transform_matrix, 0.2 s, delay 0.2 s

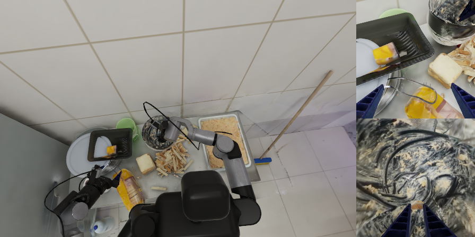R 453 133 129, 25 31 -92, 77 -64 -1, 20. L 241 418 239, 74 -31 -59, -37 -93 3, 103. Camera 56 55 1244, 42 -2 -91, -8 -100 -1
right matrix: 0.587 0.771 0.246 0.453 0.707 -0.637 0.307 0.133 0.394 -0.006 -0.919 0.129; gripper: 0.020
left matrix: 0.561 -0.367 0.742 0.241 -0.195 -0.930 -0.313 0.418 0.805 0.031 -0.593 0.239; gripper: 0.103

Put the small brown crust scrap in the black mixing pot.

right matrix: 0.570 0.772 0.282 0.467 0.692 -0.636 0.341 0.151 0.443 0.001 -0.897 0.084; gripper: 0.000
